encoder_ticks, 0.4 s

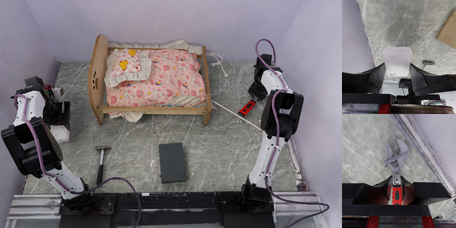R joints -10 127 101 -42 19 29, 472 -431 58, 30 -38 -88, -70 -71 7, 24. L joints 26 98 74 -55 2 17, 290 444 99, 20 4 -98, 13 -99 -1, 70. Camera -173 19 969, 52 -3 -86, -2 -100 3
1930,3490,3197,1567,2265,2381,24,2338,3167,2891,1426,2073,2246,70

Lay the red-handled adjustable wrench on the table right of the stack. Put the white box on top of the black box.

1958,3304,2957,1702,2225,2326,0,2296,3022,2781,1372,2091,2298,52
